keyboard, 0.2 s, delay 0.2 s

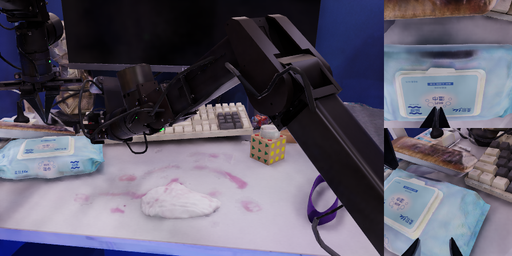R -203 313 750, -70 43 57, 70 24 68, 25. L -313 287 781, -2 100 8, 97 0 25, 0. Camera 400, 0 37 93, 100 0 0

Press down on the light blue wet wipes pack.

R> a12 f7 w11 x1
